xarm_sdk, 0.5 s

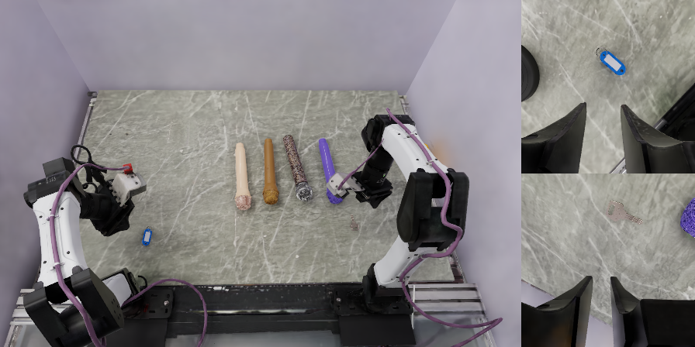R 235 -318 113, -33 12 -94, 88 39 -26, 18. L 180 325 139, 32 -43 -84, -80 -61 1, 33. Camera -181 9 964, 51 -3 -86, -2 -100 3
right.set_servo_cartesian([235.4, -317.6, 113.3, -164.3, -13.5, 110.2])
right.set_gripper_position(177)
left.set_servo_cartesian([180.1, 325.0, 138.6, 179.2, -32.4, -52.3])
left.set_gripper_position(326)

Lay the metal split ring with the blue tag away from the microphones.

right.set_servo_cartesian([248.1, -310.3, 125.5, -179.8, -22.1, 102.6])
right.set_gripper_position(172)
left.set_servo_cartesian([184.2, 321.0, 144.3, 179.9, -34.4, -53.3])
left.set_gripper_position(327)
